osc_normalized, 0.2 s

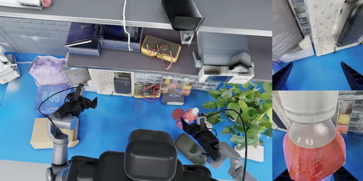R 359 -248 166, 78 46 -42, 42 -89 -18, 60. L 437 324 192, 79 -19 -59, -27 -96 -4, 103. Camera -11 15 1320, 40 3 -91, 8 -100 1

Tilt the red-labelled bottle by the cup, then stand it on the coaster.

[0.072, 0.016, -0.008, -0.047, -0.028, 0.024, 0.60, 0.000, 0.000, 0.000, 0.000, 0.000, 0.000, -1.00]
